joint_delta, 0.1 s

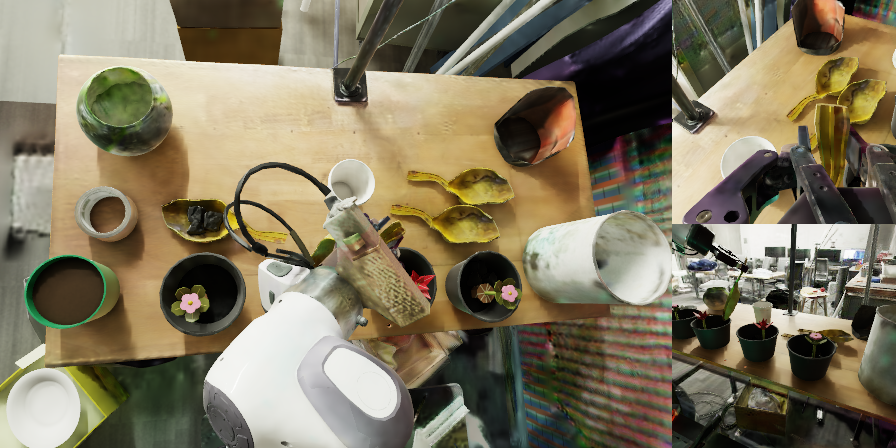R joints 11 -18 8 -142 -68 127 -65, 526 13 279, 55 -63 -55, -79 -61 -9, 27. Camera 444 211 842, 16 -21 -97, -2 -98 21

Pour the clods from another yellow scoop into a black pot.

R505473520464478488538474
